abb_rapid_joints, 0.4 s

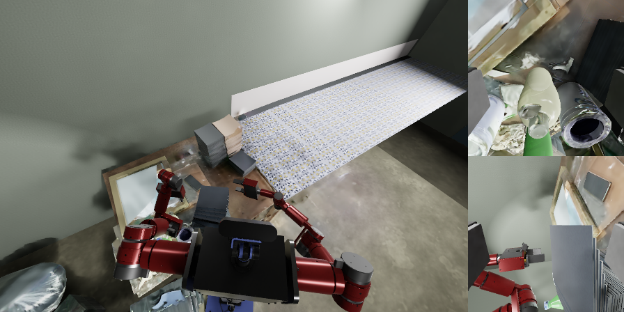R joints 142 -97 26 41 -52 28 -1, 496 49 315, 30 93 -22, -6 -21 -98, 78. L joints -114 -90 105 -116 -12 138 -22, 377 431 268, 0 -3 -100, -1 -100 3, 78. Camera -125 34 1370, 63 4 -77, 11 -99 3
T_ROB_R: MoveAbsJ [142.3,-96.9,25.5,40.6,-51.6,28.2,-0.8], vmax, fine, tool0;
T_ROB_R: g_MoveTo 78.0;
T_ROB_L: MoveAbsJ [-113.5,-89.7,105.2,-116.2,-11.9,137.8,-22.4], vmax, fine, tool0;
T_ROB_L: g_MoveTo 78.0;

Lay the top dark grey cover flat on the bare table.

T_ROB_R: MoveAbsJ [142.5,-97.9,25.2,39.0,-50.7,27.8,-1.4], vmax, fine, tool0;
T_ROB_R: g_MoveTo 76.7;
T_ROB_L: g_MoveTo 76.8;
